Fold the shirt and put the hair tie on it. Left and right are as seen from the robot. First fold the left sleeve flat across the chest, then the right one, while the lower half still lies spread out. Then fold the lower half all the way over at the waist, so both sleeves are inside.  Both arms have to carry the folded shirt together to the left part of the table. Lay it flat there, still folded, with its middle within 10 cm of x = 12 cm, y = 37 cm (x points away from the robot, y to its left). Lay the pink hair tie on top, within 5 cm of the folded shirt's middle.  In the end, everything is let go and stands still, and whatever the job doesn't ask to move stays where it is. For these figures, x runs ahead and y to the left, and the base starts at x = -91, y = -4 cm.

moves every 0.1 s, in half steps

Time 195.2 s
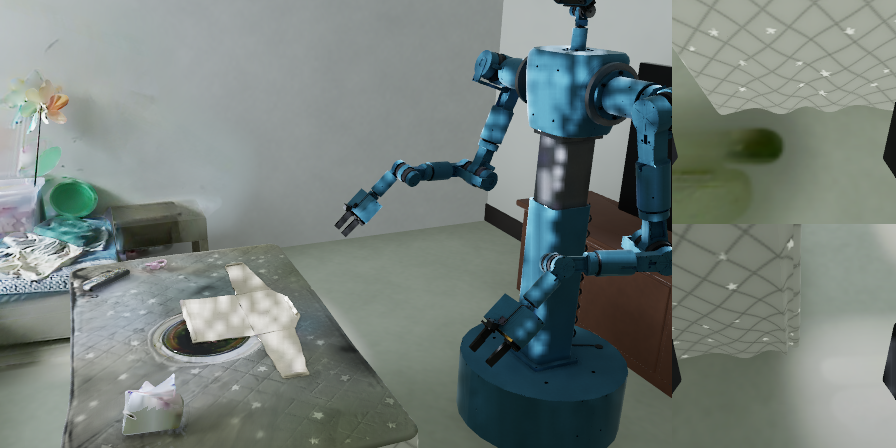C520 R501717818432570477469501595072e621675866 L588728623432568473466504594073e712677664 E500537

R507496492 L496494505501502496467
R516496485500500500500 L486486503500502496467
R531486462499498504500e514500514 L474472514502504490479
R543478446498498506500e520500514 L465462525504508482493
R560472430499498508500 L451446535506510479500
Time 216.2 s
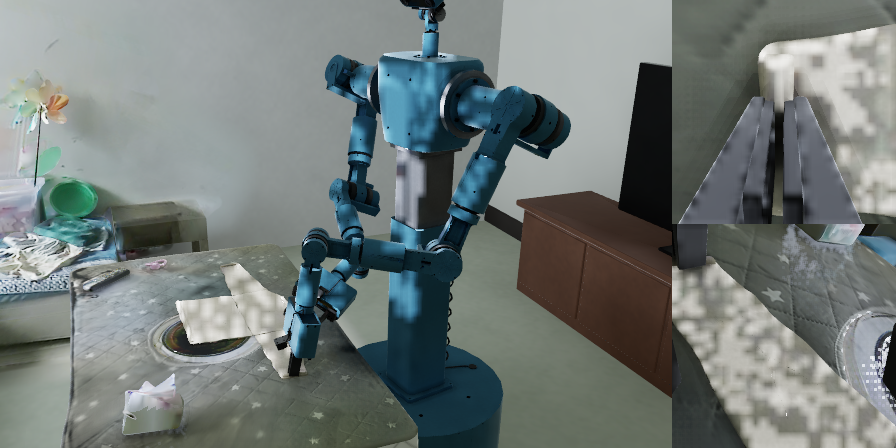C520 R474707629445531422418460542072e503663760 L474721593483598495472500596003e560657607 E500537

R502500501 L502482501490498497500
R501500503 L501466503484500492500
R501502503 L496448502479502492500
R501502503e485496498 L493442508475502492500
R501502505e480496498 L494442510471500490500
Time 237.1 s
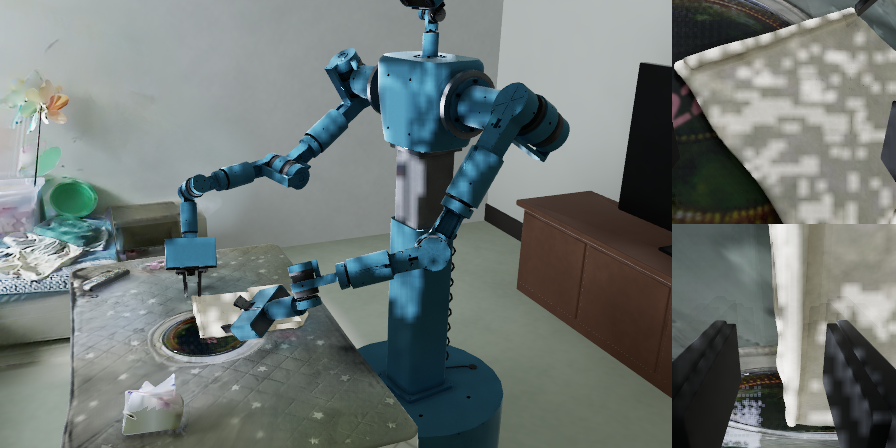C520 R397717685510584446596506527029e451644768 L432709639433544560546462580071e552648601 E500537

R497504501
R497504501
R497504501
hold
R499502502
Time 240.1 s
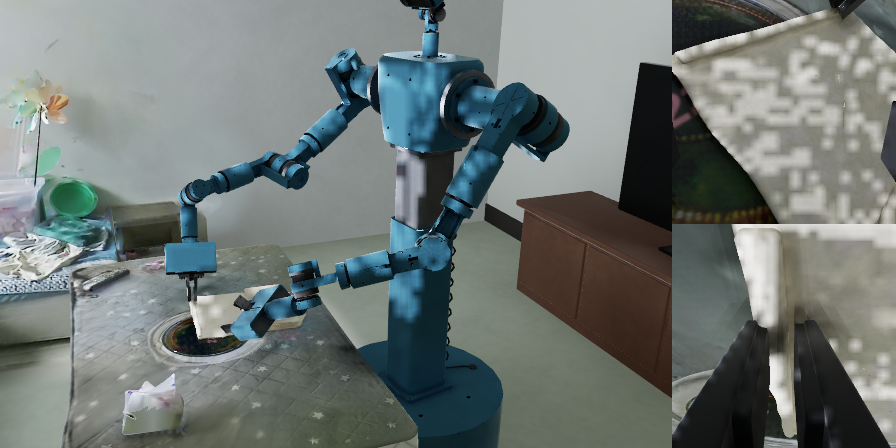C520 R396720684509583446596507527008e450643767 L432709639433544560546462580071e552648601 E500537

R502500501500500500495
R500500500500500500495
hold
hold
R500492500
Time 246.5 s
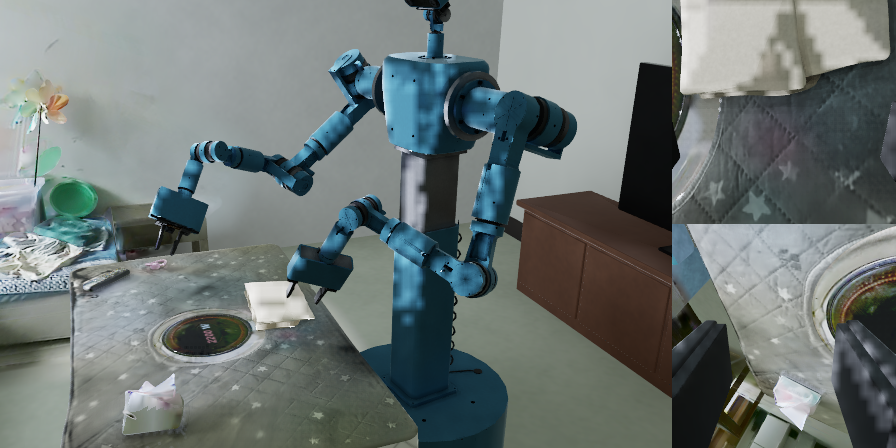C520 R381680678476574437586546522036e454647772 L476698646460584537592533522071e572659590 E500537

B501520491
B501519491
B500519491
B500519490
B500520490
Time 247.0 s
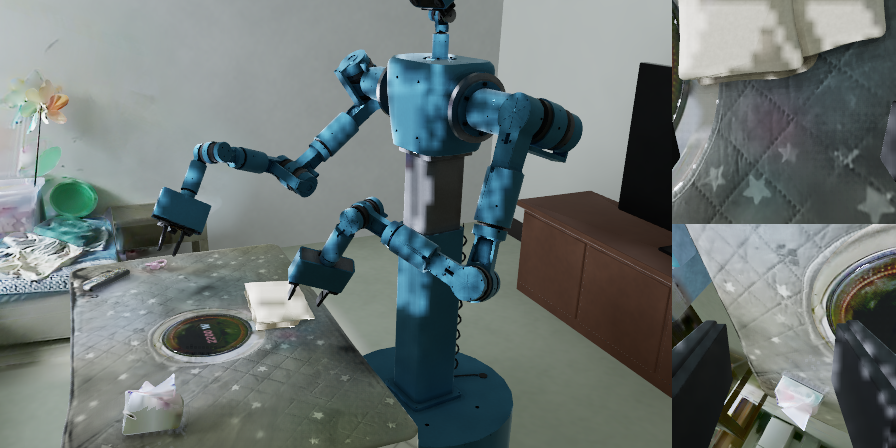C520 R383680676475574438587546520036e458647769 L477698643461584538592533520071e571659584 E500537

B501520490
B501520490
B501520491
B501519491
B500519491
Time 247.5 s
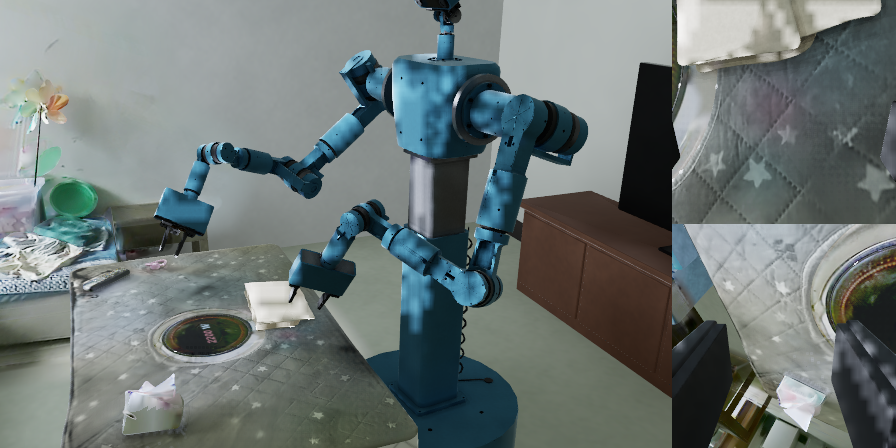C520 R385680675473574438587546518036e462647766 L478698639462584539593533518071e571659578 E500537

B500519490
B500519490
B501520490
B501520490
B501520491
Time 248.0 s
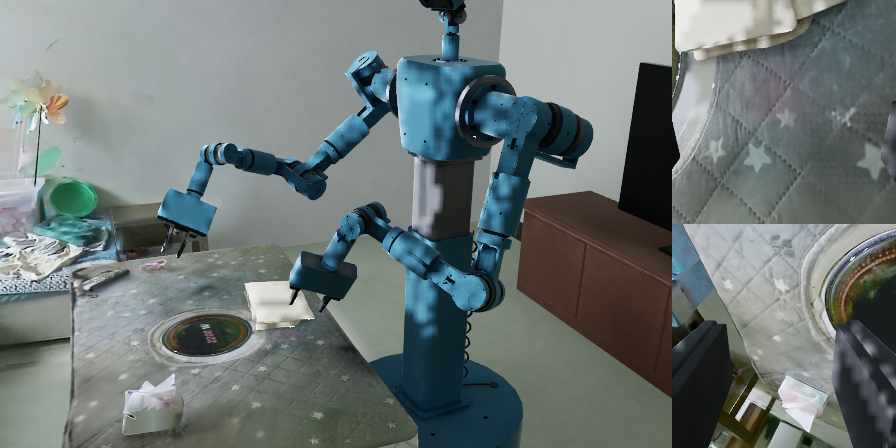C520 R386680674472574439587546516036e465647763 L479698636463584540593533516071e570659573 E500537

B501520491
B500519491
B500519491
B500519490
B501519490
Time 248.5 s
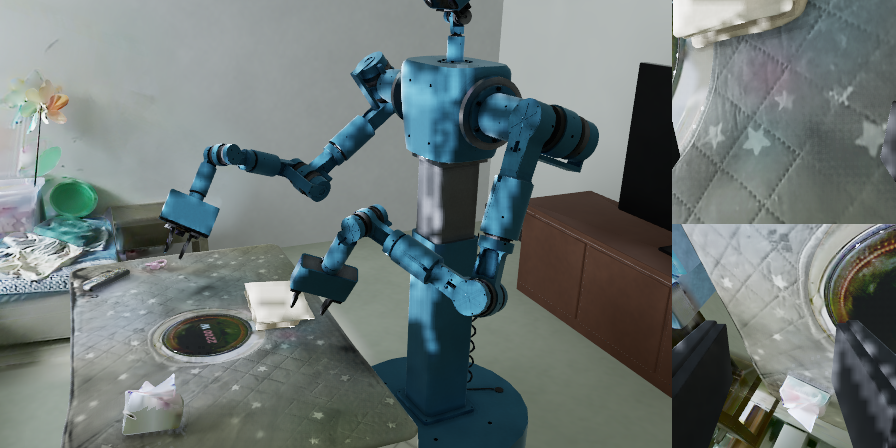C520 R388680672471574439588546514036e469647759 L480698632464584541593533514071e570659567 E500537

B501520490
B501520490
B501520491
B501520491
B501519491
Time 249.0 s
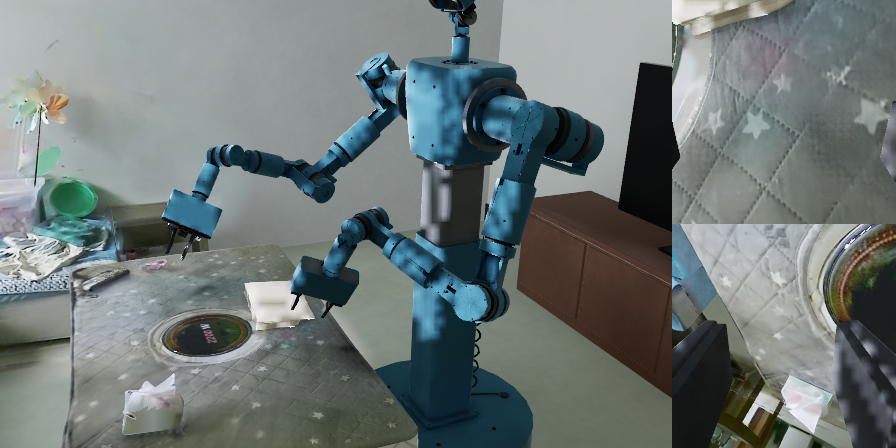C520 R390680670469574440588546512036e472647756 L481698628465584541594533511071e569659562 E500537

B500514493
B500509496
hold
hold
hold
hold
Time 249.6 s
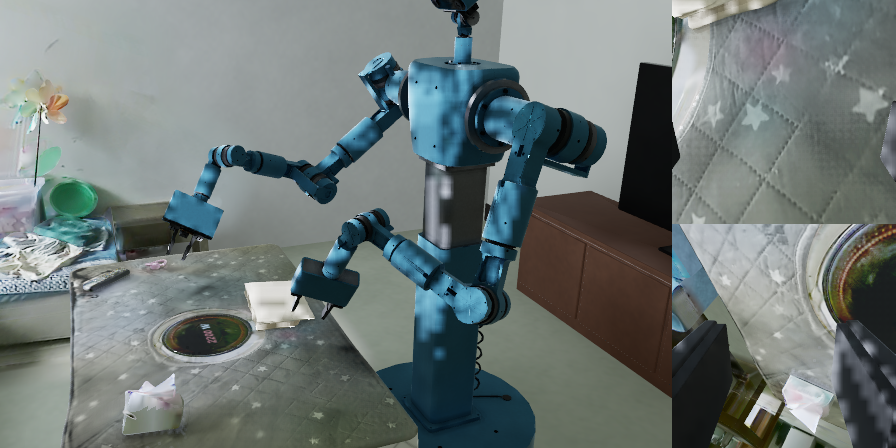C520 R391680670469574440588546511036e474647754 L481698627465584542594533511071e569659560 E500537

R508502506499502493492 L497500501503496497460
R514506512496506488492 L494500504508490492460
R528512527495516476500 L489502511515480480469
R544520540494524463500 L486504514519470471484e479506545
R559524555492530451500 L479502519524460464494e474506556
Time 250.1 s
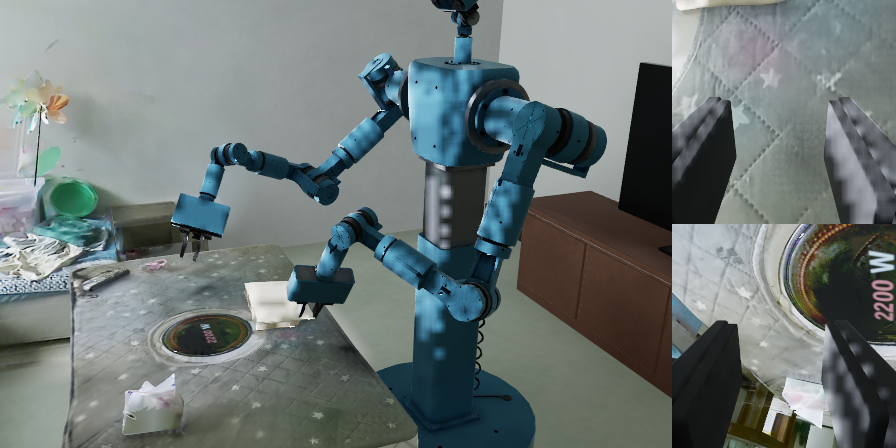C520 R399684676479578441597523496028e477650757 L480701629473585546594513532030e566660565 E500537

R568528565491536444500 L476502527530454458500
R568530565491538444500 L475502524531454457500
R572532567490538442500 L475502524534452456500
R572532567490538442500 L475502524534452456500
R573530569490538442500 L475502524532452455500
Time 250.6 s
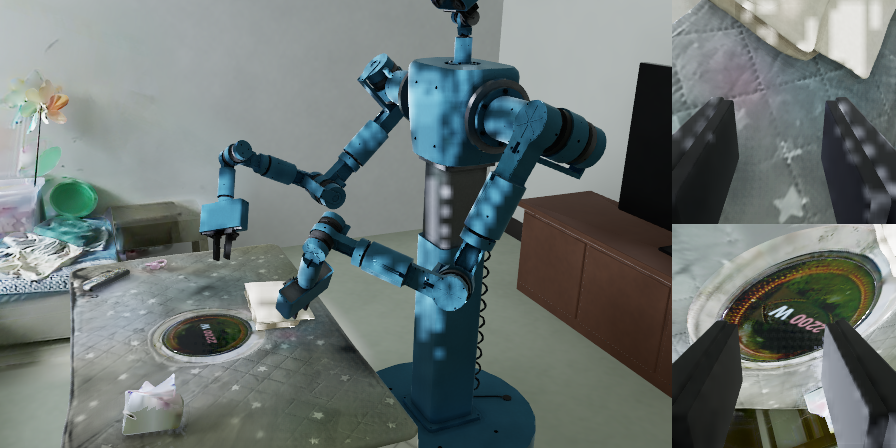C520 R419692694501578437587468462028e485659763 L474702635483578561565463566029e559659577 E500537

R573530569488538441500 L475502524532452455500
R571532569488538441500 L474502526532452455500
R572532567490538442500e551534519 L475502524532452455500e486490512
R574530568490538442500e554534516 L475502524532452455500e490492504
R566532560489536443500 L476510520528454458500
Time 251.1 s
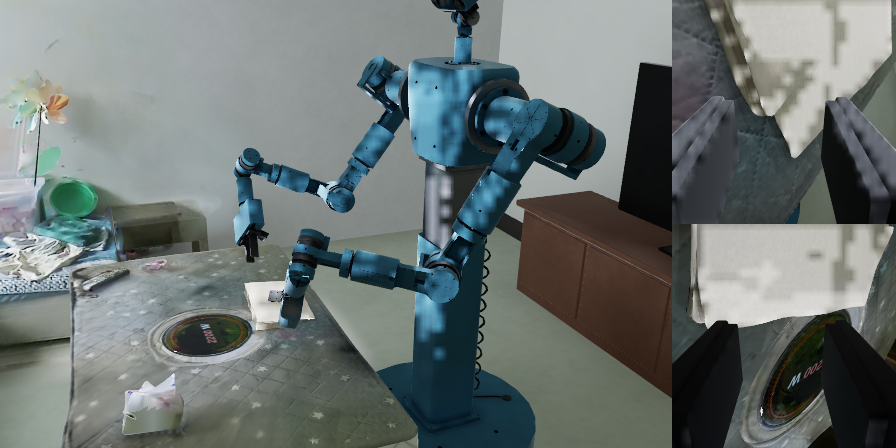C520 R438700712517565426537426444028e497668770 L467703641483565574508426566029e555657583 E500537

R558536552490534446500 L477510523528456460500
R540542528494520467500 L484528524519474475500
R523548503499506491500 L492542520508492492500e493494495
R513538495 L496534514e492492484
R508526492 L500528506
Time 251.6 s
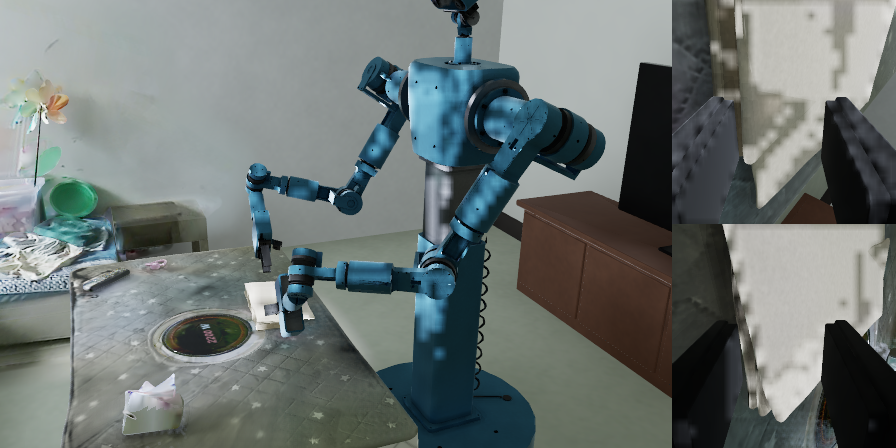C520 R446710717519559421514419443028e506672773 L463711647480559579485419556029e553656586 E500537

R502512496 L500514504
hold
hold
hold
R502506496 L498504504
R500512494 L498510506
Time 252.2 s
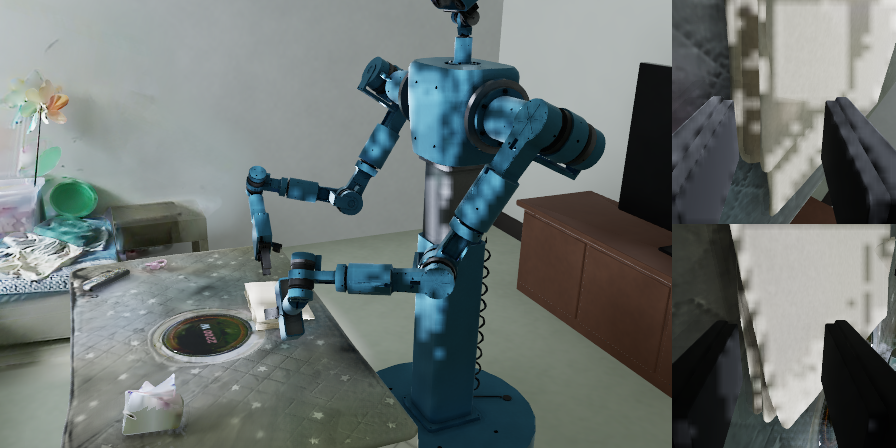C520 R446712717519559421514419443028e506672773 L463713647480559578484419557029e553656586 E500537

R500518494 L500518506
R502524494 L500522506e490490487
R502520496 L498518506e490488483
R502516496 L500516500496502498500
R503510486 L497508512
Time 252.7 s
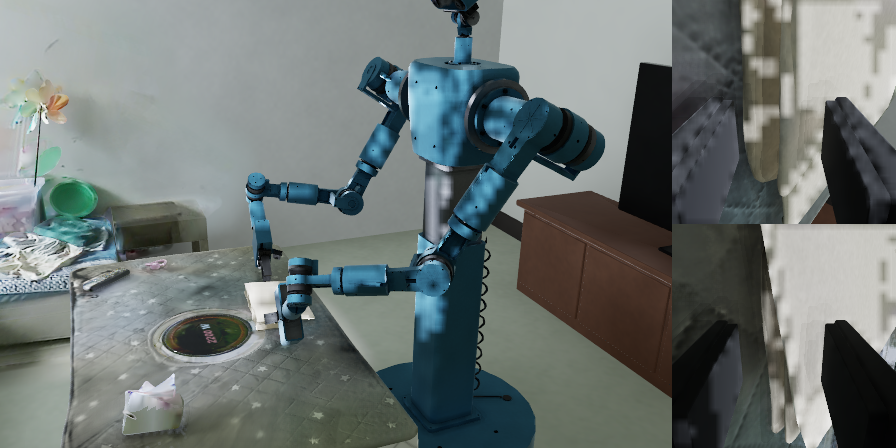C520 R446717715519559421514419443028e506672772 L463717649480559578484419557029e551654585 E500537

R508502475 L493502523
R507500477 L495500522
R506500481 L495500517e494494493
R502500490500498500495 L499500508500500500495e496494483
R501500498500498500495 L502500501500500500495
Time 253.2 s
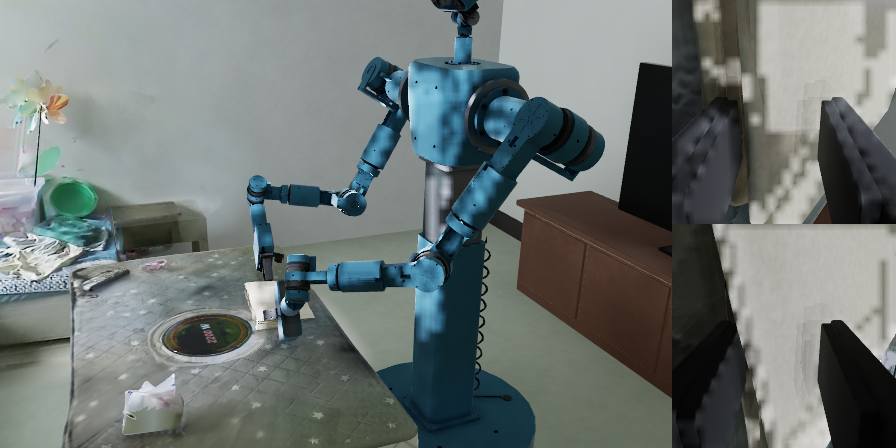C520 R448717711520559421514419443025e508672770 L462717654481559578485420557026e549652585 E500537

R500498500500500500493 L501500498500500500493
R500498500500500500493 L500498500500500500493
R500498500500500500493 L500498500500500500493
R500500500500500500493 L500498500500500500493e496494483
R500500500500500500493 L500498500500500500493e495492481
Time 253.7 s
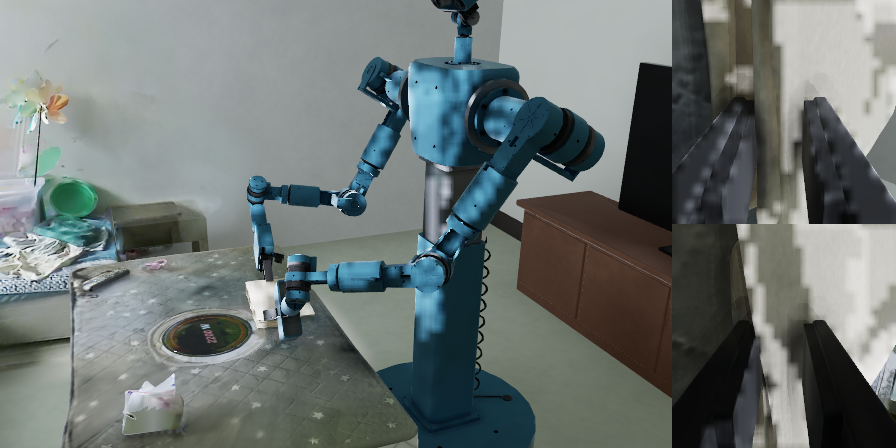C520 R448718711520559422515419443014e508672770 L462717654480559578484419557014e549652583 E500537

R500498500500500500494 L500500496500500500493
R500492500500500500495 L498494499500500500494
R500490500500500500495 L499488502500500500495
R500476500500500500495 L502476501
R500462500 L502464501
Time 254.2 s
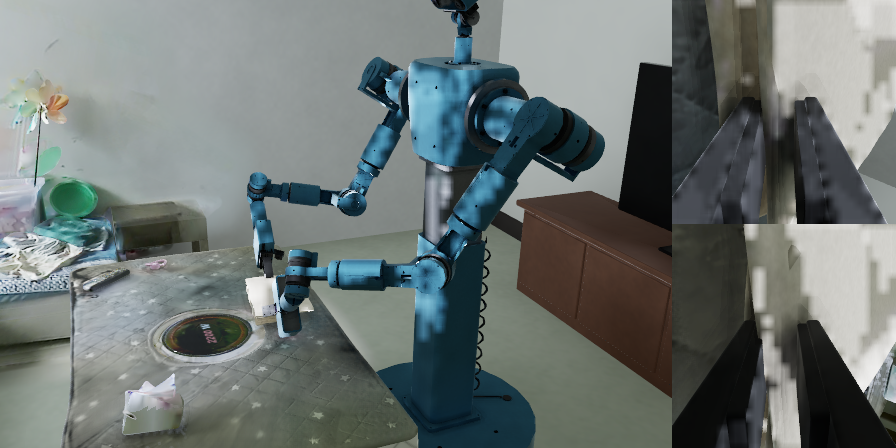C520 R448714711520558421515419443010e508672770 L461713654480559578484419557009e549652582 E500537

R498460499500500500506 L500460500e499492465
R498464499 L500462500e497490464
R500478500 L503480499
R500494500 L504496502
L503500503
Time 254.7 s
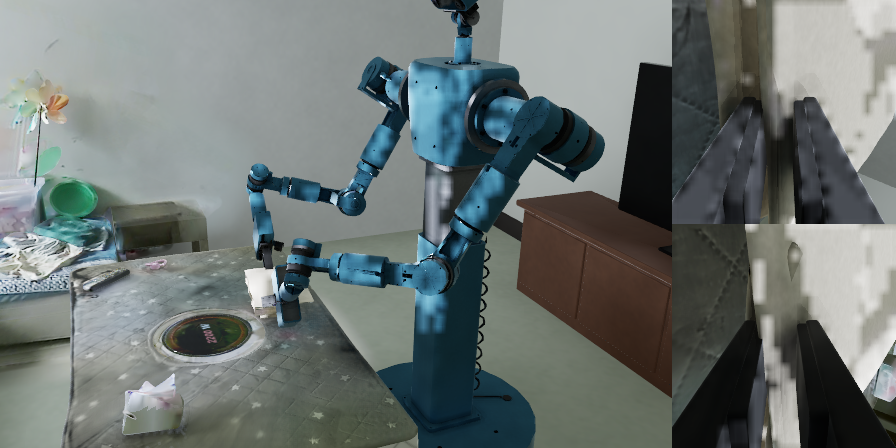C520 R448708711521558421515419444010e507672769 L461707653480559578484419557009e549652578 E500537

L503500503
L504500502
L504500502
hold
hold
hold
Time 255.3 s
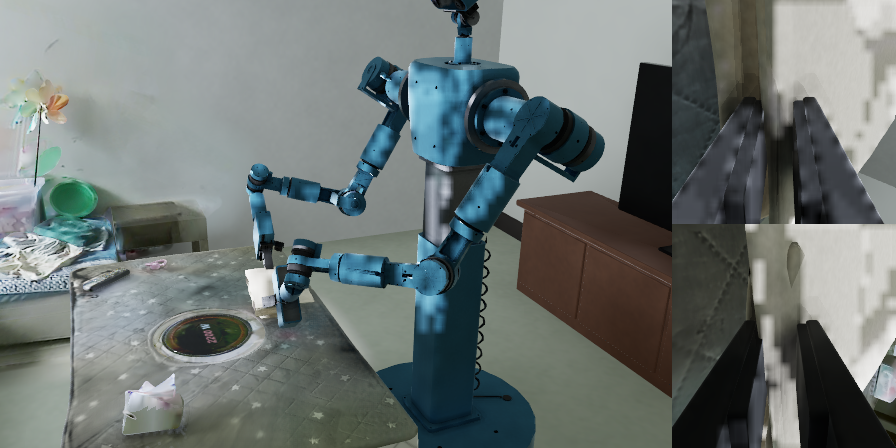C520 R449708710521558422515419444010e507672768 L461707653480559578484419557009e549651576 E500537

hold
R501494492 L503496493
R502488484 L504492484
R506480464 L508482464
R509472447 L513472447500498500500
R514470424500496500500 L519474423
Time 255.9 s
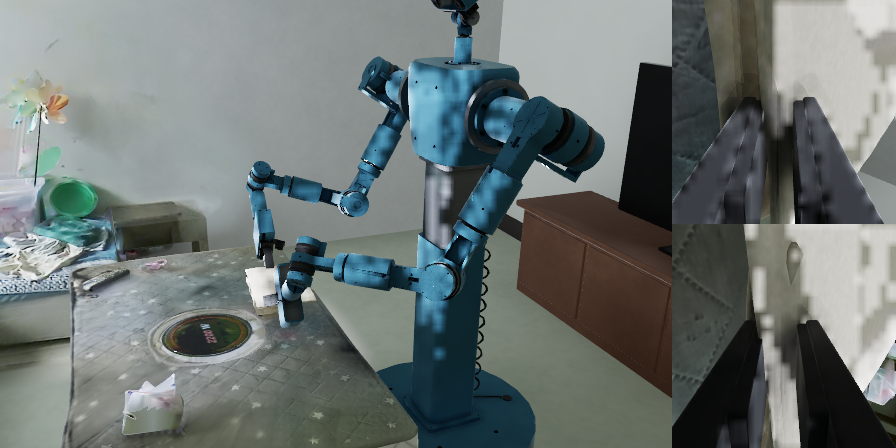C520 R450703701521559422515419443010e508671763 L464702645480559578484419557009e553652569 E500537

R517472405 L524476406499496502500
R520482394500496500500 L526486394
R522494390500496500500e504488458 L528496390500496500500
R524496389500494500500e501488466 L527500392501494498500
R525500391 L528502390499494497500
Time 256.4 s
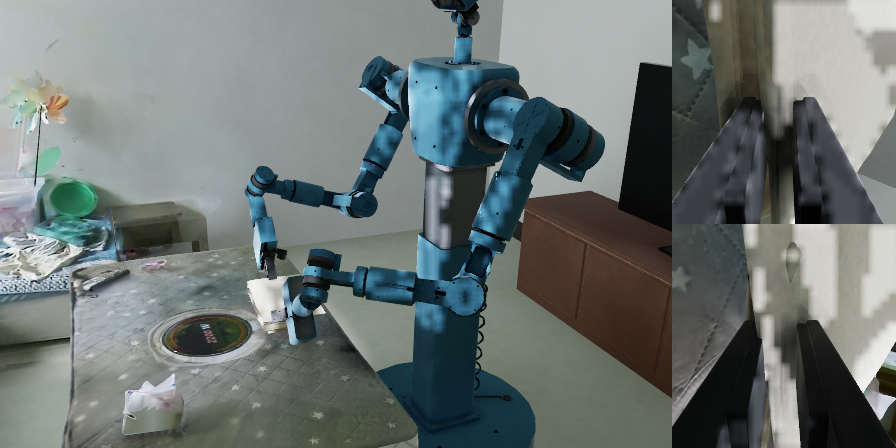C520 R455700673523559423517419443010e508668750 L471700617477559577482419556009e563651552 E500537

R524498389500494500500 L529502389
R522498388 L529500389500496500500e536494459
R520496387499496502500e484478465 L527502388499494502500e537494463
R522496388500494500500e477476471 L527502392
R525502393500494500500 L528500390501496498500
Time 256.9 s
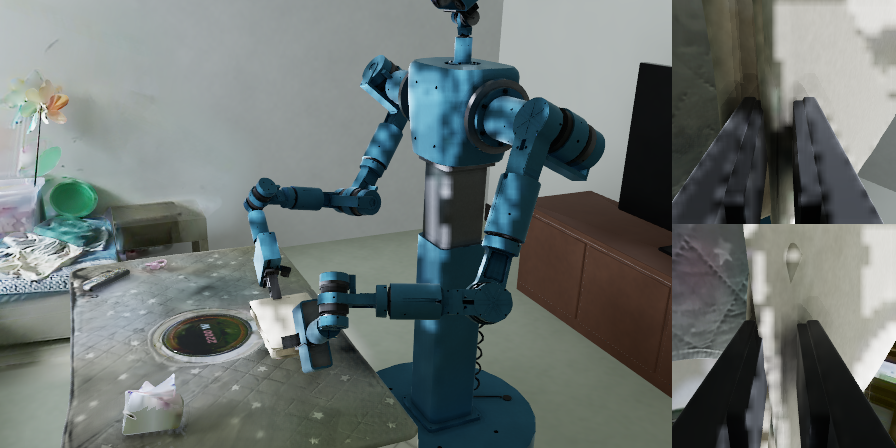C520 R461700644526559424519419444010e505662738 L479700588474559577480419556009e572648541 E500537

R523498393 L526500390500494500500
R519508402500496500500 L523512403
R518520414500494500500e463460470 L521524418498496499500
R511538446e465474490 L511540446
R504560480 L504554474
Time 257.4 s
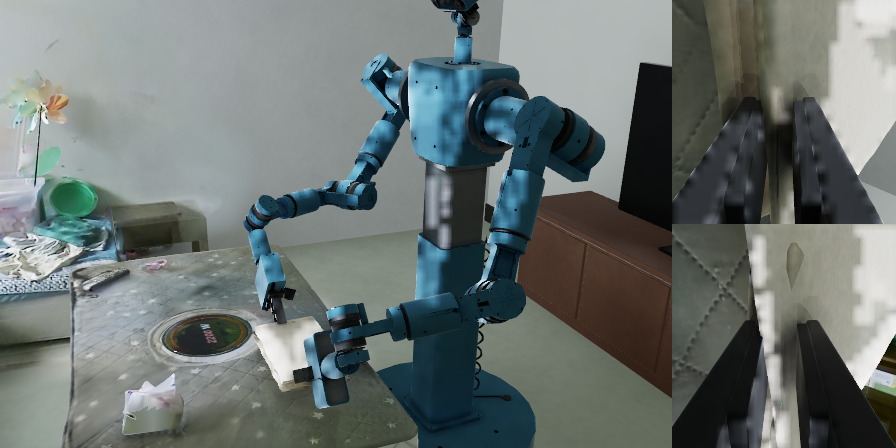C520 R465707622529559424521419445010e500654728 L485707566472560575479420556009e574644535 E500537

R503556493 L501554492
R501548498 L501546498
R500532500 L499532502
R500518500 L497520501
R500508500500500500518e487496510 L498508499501500498520
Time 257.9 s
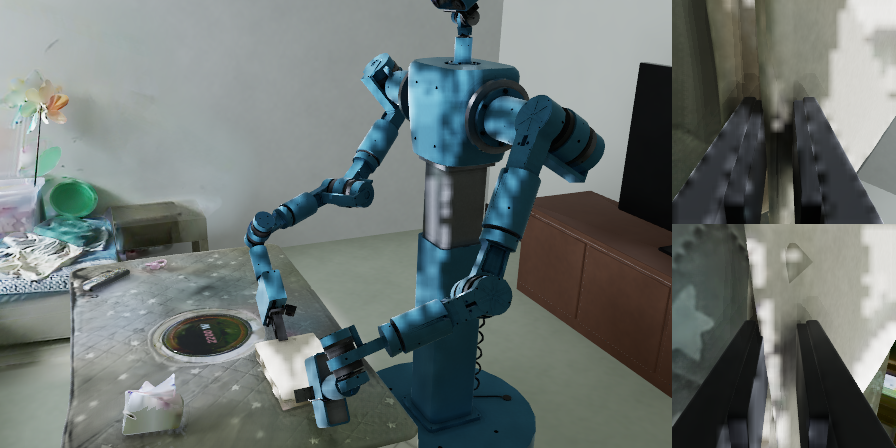C520 R466716621529559425521419445014e498652727 L485717566472560575478420556013e569644538 E500537

R500502500500500500518e489498511 L500500500501500498520
R498504504501498503509 L498498499500498500511e502506505
Le504508506
hold
hold
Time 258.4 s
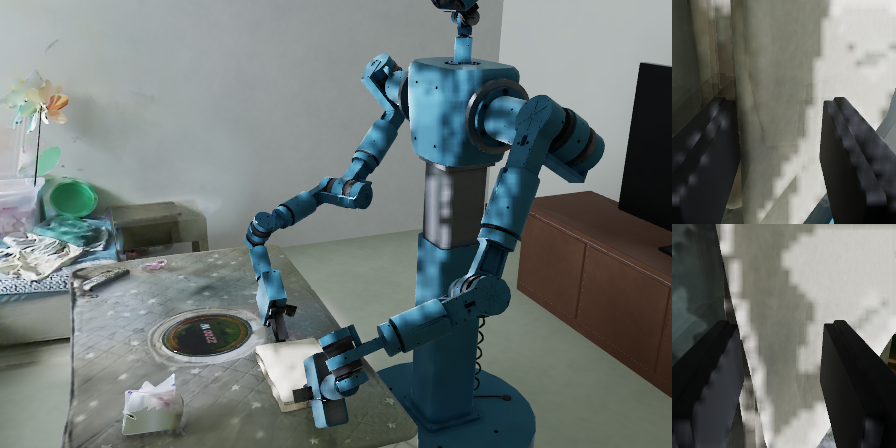C520 R465716621529559425521419445027e496651728 L484716565472560575479420556028e569644539 E500537

hold
hold
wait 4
R499500508 L503500493
R496500516 L506500485
R489496526 L509496473
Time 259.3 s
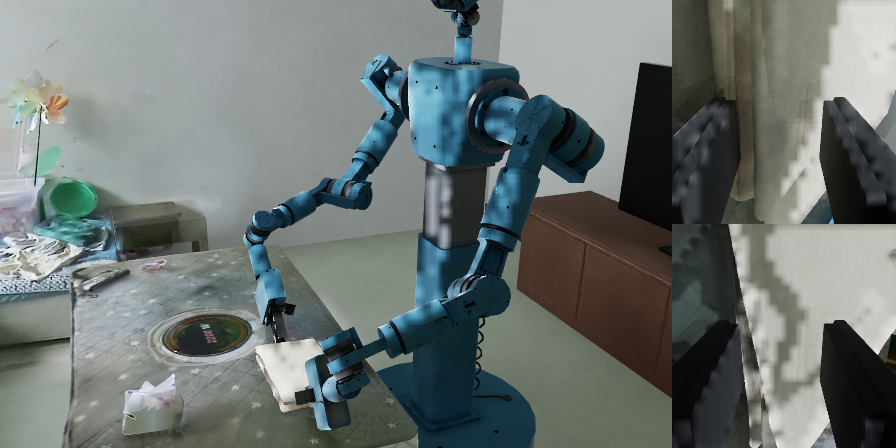C520 R464716623529559424521419445027e496652730 L486717564472560575478420556028e569643538 E500537

R486492538 L513490464
R485478535 L511476468
R487462531e488516545 L510466472
R476440548e478518562 L519442465
R465430574 L531422457
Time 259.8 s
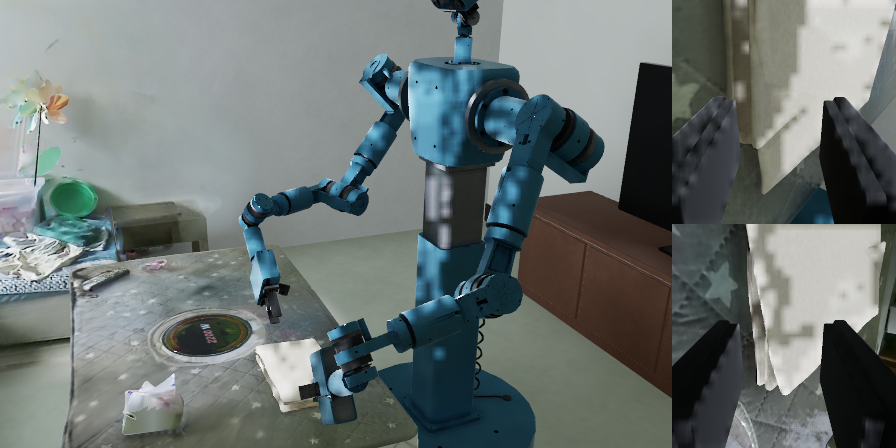C520 R460705635529559425521419445027e494657741 L489706555472559575479420556028e574641532 E500537

R448448584508502508540 L546428467
R431466593513506516540 L558436481
R420482599516506518532 L561456493
R415496601516504518516 L556472501e563518494
R410498603518504518500 L539484505e543516501
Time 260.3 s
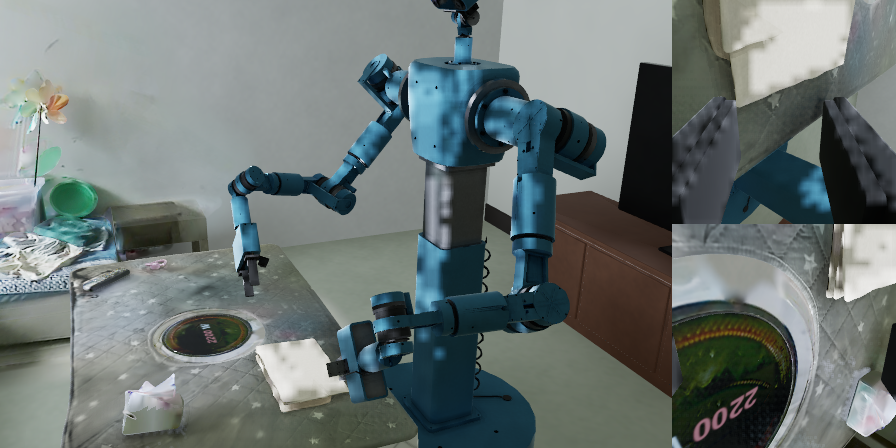C520 R440699660518571432529430434071e486657757 L503692552472559575479420556028e592642526 E500537

R413498600516506518500 L522490500
R413496600516506518500 L511494500
R414496603516504518500
R411496604516506518500
R410498606518506518500
